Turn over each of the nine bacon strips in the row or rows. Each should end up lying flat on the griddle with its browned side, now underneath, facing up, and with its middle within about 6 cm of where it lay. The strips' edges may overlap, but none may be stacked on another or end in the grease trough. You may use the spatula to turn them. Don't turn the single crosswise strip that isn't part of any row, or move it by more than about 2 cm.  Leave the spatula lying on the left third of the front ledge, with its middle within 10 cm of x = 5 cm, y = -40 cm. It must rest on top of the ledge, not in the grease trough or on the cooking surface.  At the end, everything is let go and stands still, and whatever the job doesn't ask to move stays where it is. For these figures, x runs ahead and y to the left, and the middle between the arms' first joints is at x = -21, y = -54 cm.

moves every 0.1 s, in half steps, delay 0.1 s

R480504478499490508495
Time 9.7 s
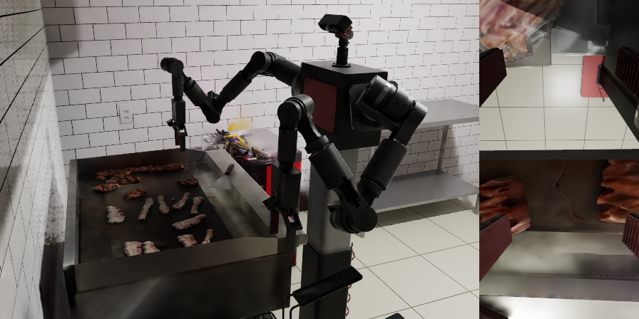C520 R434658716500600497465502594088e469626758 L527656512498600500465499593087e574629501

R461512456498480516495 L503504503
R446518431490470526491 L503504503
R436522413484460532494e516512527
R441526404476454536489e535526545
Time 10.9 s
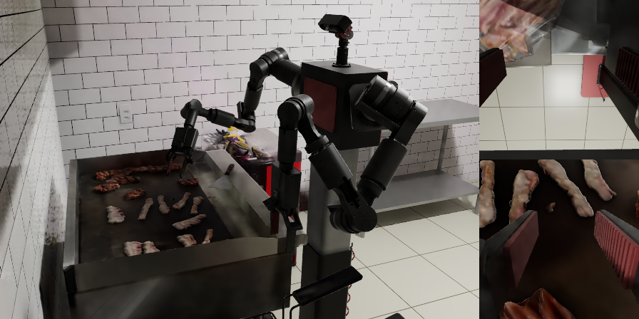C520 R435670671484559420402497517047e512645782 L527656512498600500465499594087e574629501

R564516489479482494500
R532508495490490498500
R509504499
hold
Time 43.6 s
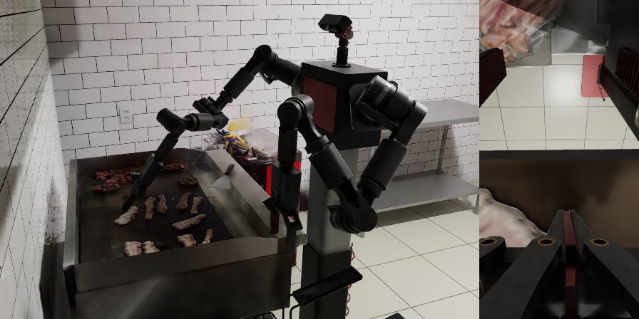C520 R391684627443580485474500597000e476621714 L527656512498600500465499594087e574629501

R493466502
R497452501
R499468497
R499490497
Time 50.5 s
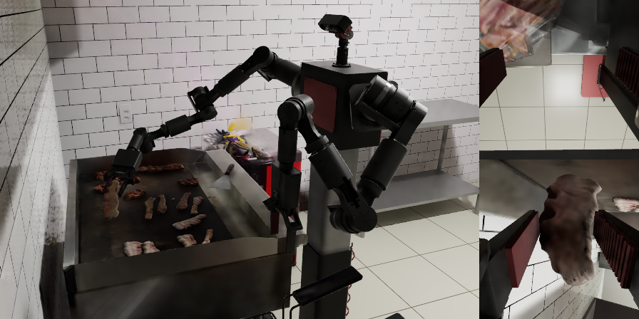C520 R383666619489535407599508491047e464617739 L527656512498600500465499594087e574629501

R498528510499504491500
R501524515503502497500e504508506
R502526518509500499500
R501532520513500498500
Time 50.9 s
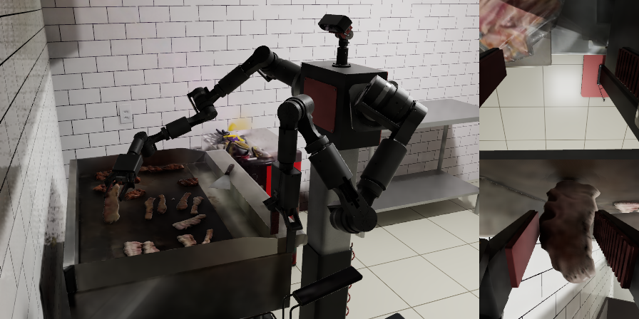C520 R383672621489536407599500488047e464617736 L527656512498600500465499594087e574629501

R501534520520500499500
R500534517522500497500
R500526513519498501500
R499518508517500500500
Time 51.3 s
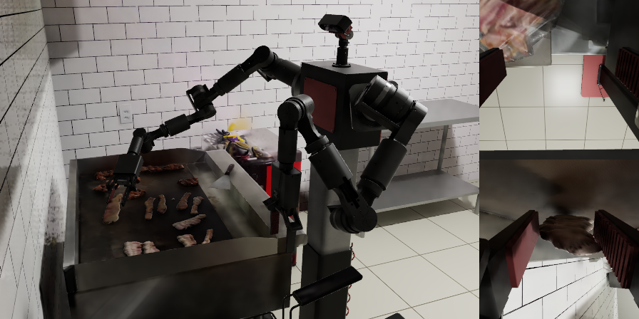C520 R384679625490549413599499488048e462615739 L527656512498600500465499594087e574629501

R499508504510500502516
R498498499503498503516
R498498499500500500512
hold
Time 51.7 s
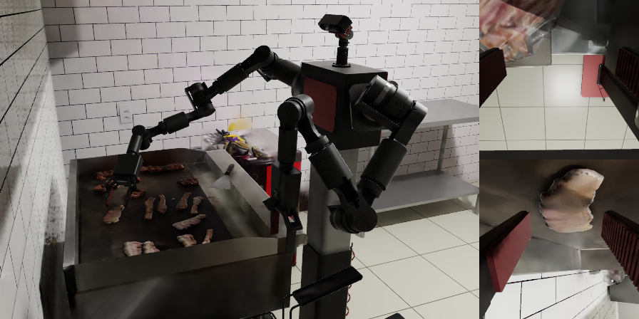C520 R384681625490554417599500488061e461613740 L527656512498600500465499594087e574629501

hold
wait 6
R515474495500492511500
R529450489502484524500
R562458476505466551500
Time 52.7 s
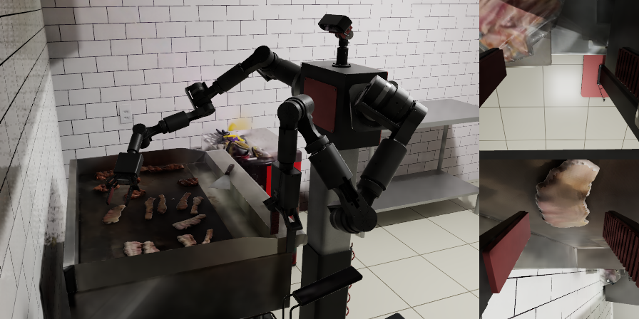C520 R385677624490554416599506492062e461614743 L527656512498600500465499594087e574629501

R589478466507450573500
R601484462506446577494
R601484462504448576494
R598486464504450576492
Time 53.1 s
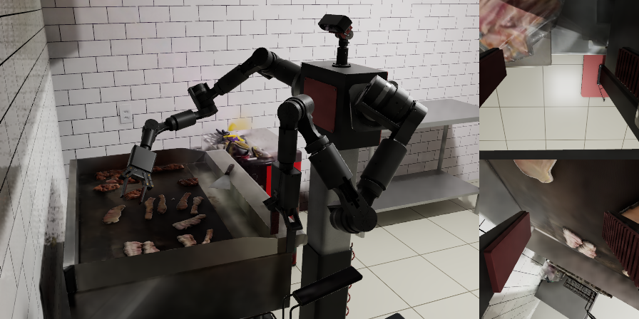C520 R403671617492552415579555526059e464618754 L527656512498600500465499594087e574629501

R601488462506450577500
R602492461504450576500e524528509
R600496460503448578500e527532501
R600500460502450577494
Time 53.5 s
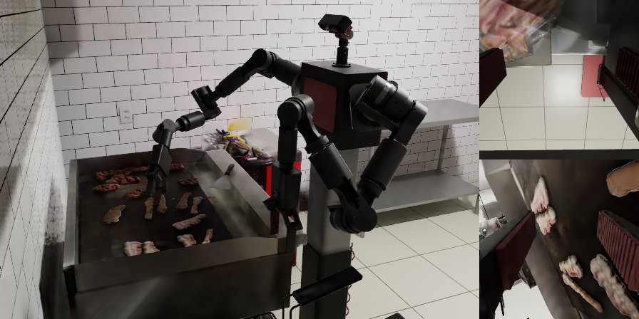C520 R423669609494551414519585550054e468622758 L527656512498600500465499594087e574629501

R600502460502450577494
R602510461502452577493
R602512461502452577500
R602514459500452577500
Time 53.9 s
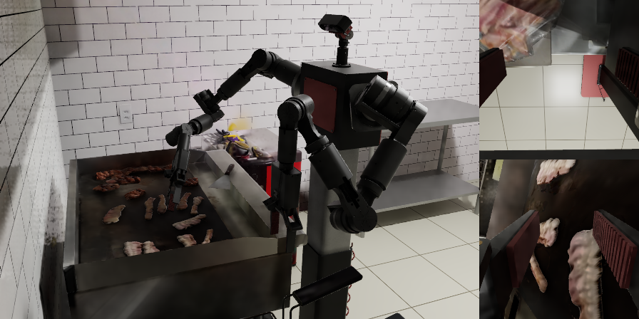C520 R444671601496550413449574545046e471626757 L527656512498600500465499594087e574629501

R601518458499452578500e523522479
R602522459499452578494e522524474
R602524459499452578494
R582522468499462561495
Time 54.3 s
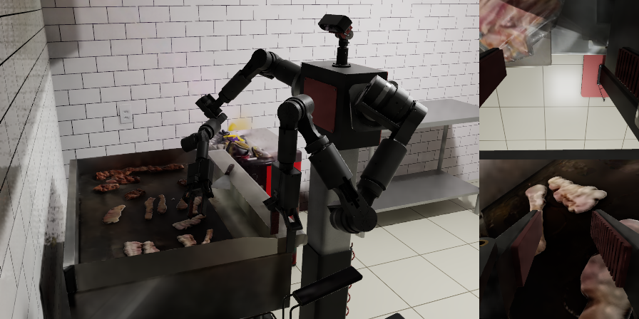C520 R464675593498548412405526516041e474629753 L527656512498600500465499594087e574629501

R560514475499474544500
R530506488499488521500
R508500496
hold
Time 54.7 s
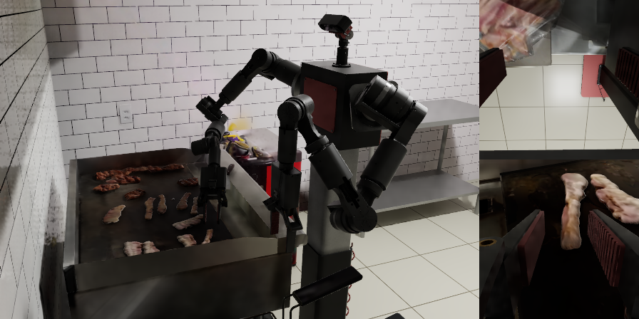C520 R475678588500547412400500500038e475629750 L527656512498600500465499594087e574629501

hold
hold
R498510489
R496520477500498500500
R496520475
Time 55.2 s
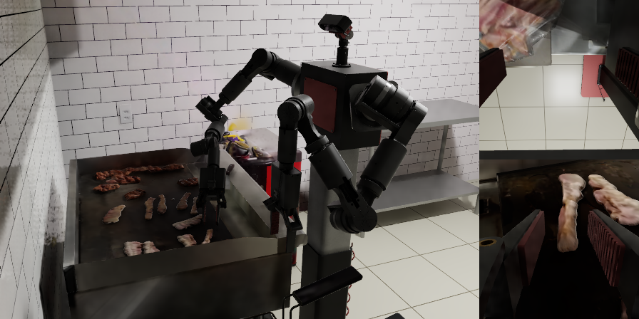C520 R474679587500547412400499500038e475629748 L527656512498600500465499594087e574629501

R495518479501498498500
R500516489
R499518496
R501516498
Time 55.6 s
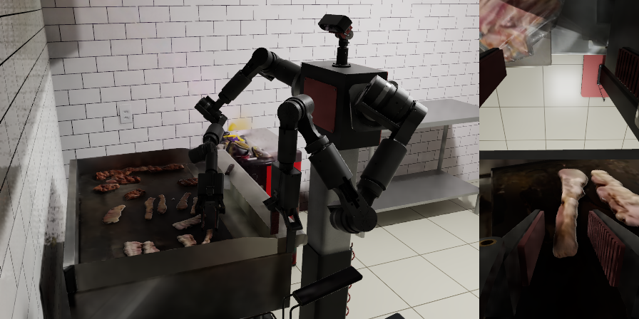C520 R474683584501547412400500498038e474628744 L527656512498600500465499594087e574629501

R500512500
R500508500
R502508501
R502506501500500500495
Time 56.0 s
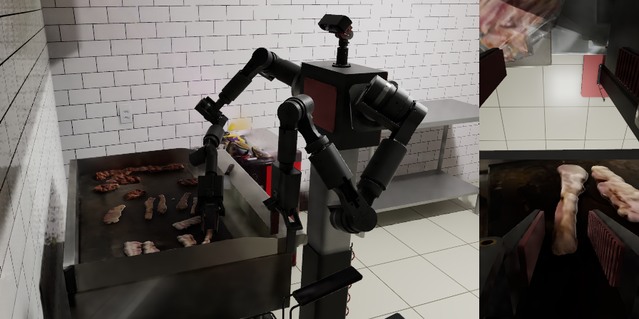C520 R473684583501547412400500498038e475629744 L527656512498600500465499594087e574629501

R501502503500500500495
R501502503501500498495
R501504503501500498495
R500504500500500500495
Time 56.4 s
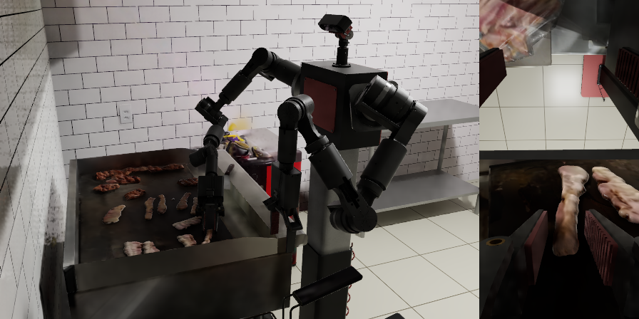C520 R474684583501546411400500498032e475629744 L527656512498600500465499594087e574629501

R502504501502500501495
R501504503502500501495
R501504503500500500495
R502504501501500498495
